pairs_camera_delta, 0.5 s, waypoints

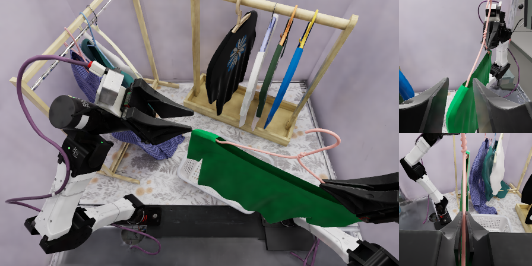R 250 99 424, -90 -43 9, 42 -77 47, 4. L -28 -28 430, 94 -11 -31, -6 86 -51, 35. Camera 961, -1 -52 -85

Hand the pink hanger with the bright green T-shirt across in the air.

R: position x=-102 y=-72 z=+44 rotation rx=-1.3 ry=-4.6 rz=-18.4 grip=-4 | L: position x=+0 y=-1 z=-1 rotation rx=+0.0 ry=+0.0 rz=+0.2 grip=-1
